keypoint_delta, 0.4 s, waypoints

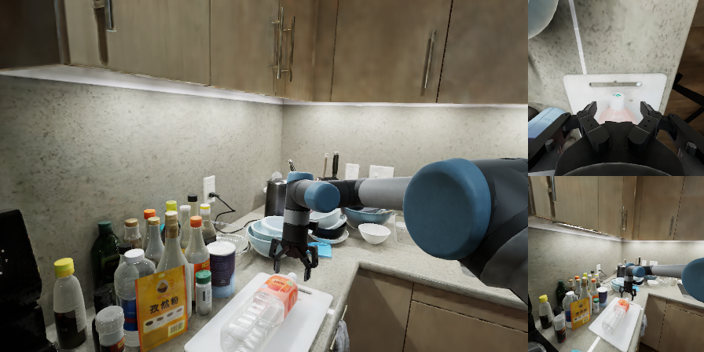R 96 460 751, -5 98 -18, 88 -4 -47, 85. Camera 524, 1 21 98, 100 -3 0

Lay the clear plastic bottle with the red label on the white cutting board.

R516405473495500503503501498
